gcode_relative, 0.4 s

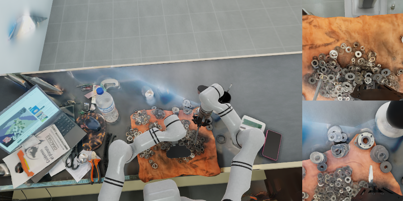R 406 -236 64, 0 0 -100, -43 -90 0, 6. L 344 -89 41, 13 -7 -99, 6 100 -6, 23. Camera 9 32 1128, 47 -3 -88, -12 -99 -2

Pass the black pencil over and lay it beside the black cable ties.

T1 G91 G1 X-1.4 Y52.4 Z-0.2 A0.0 B0.0 C0.0 S0.0
T2 G91 G1 X-2.3 Y0.1 Z33.6 A1.4 B-6.1 C-13.2 S23.2
